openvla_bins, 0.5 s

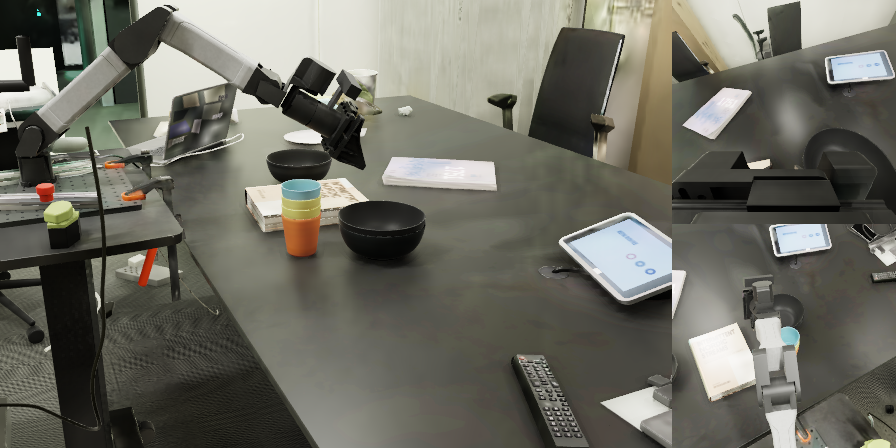R 45 -129 1443, 83 39 41, 18 50 -85, 34. Camera 556, 0 -93 -36

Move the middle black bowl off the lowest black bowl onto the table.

138 153 111 128 127 129 116
